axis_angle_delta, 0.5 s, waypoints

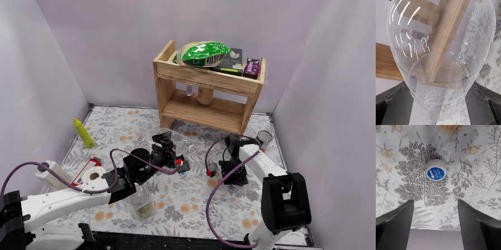R 284 -281 67, -2 0 -100, 100 9 -2, 55. L 314 5 286, 77 -63 -9, -34 -29 -90, 55. Camera -110 -50 866, 66 1 -75, 4 -100 3

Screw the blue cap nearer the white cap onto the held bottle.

right position: 0.1 0.0 0.0; rotation: 0.21 -0.98 0.01 0.3; gripper: 5.5
left position: 0.1 -0.3 1.4; rotation: -0.23 -0.96 -0.17 2.2; gripper: 1.5
